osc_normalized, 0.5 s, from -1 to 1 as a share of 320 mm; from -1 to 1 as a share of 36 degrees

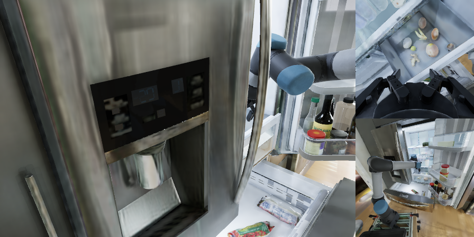R 707 -145 239, 36 0 -93, -55 -81 -21, 85. Camera 276 540 617, 66 -61 -43, -69 -72 -5

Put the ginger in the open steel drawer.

[0.035, 0.001, 0.010, -0.047, 0.121, 0.120, -1.00]
